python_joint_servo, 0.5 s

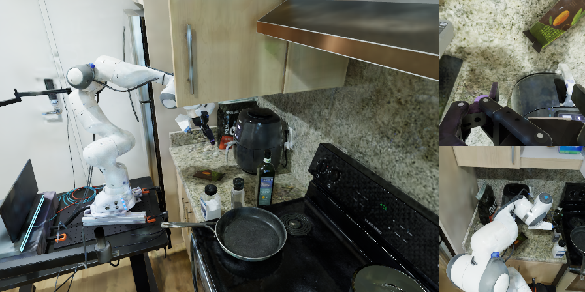R joints -54 -37 35 -144 40 127 -45, 462 -90 285, 37 5 -93, -4 100 3, 88. Camera 75 -1266 920, 30 83 -47, 94 -35 0
arm.servo_j([-0.941, -0.647, 0.613, -2.516, 0.701, 2.219, -0.780])
arm.gripper.move(0.088)

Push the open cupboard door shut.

arm.servo_j([-1.011, -0.521, 0.143, -2.496, 1.211, 2.192, -1.347])
